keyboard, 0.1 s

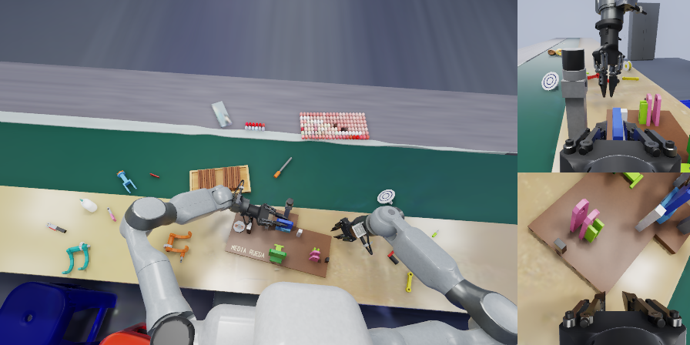R 326 1190 310, -31 95 10, -44 -24 87, 27. L 123 1156 347, 94 26 -25, -25 -2 -97, 26. Camera 1256, 1 90 45, 100 -1 0

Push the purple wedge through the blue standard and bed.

R> d35 f2 w12 q3 l6 L> z2
